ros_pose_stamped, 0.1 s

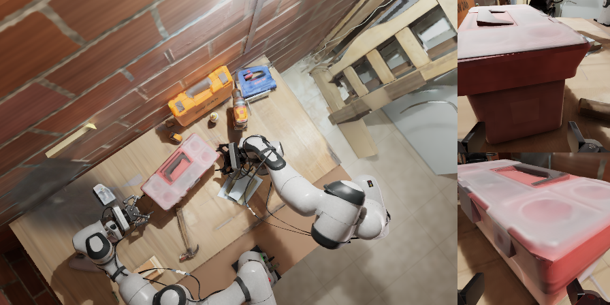R 542 108 80, 43 79 -43, 88 -48 -1, 90. L 571 488 78, -12 -90 -43, -99 13 0, 89. Camera 449 85 1373, 6 -5 -100, -61 -79 0
right_pose: {position: {x: 0.5419, y: 0.1083, z: 0.0796}, orientation: {x: -0.729, y: -0.427, z: -0.458, w: 0.275}}
right_gripper: {position: 0.0895}
left_pose: {position: {x: 0.5707, y: 0.4882, z: 0.0781}, orientation: {x: 0.558, y: -0.636, z: 0.353, w: 0.401}}
left_gripper: {position: 0.0893}

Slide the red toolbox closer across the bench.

right_pose: {position: {x: 0.5317, y: 0.1248, z: 0.1052}, orientation: {x: -0.720, y: -0.424, z: -0.472, w: 0.280}}
right_gripper: {position: 0.0894}
left_pose: {position: {x: 0.5707, y: 0.4881, z: 0.0779}, orientation: {x: 0.557, y: -0.636, z: 0.353, w: 0.400}}
left_gripper: {position: 0.0895}
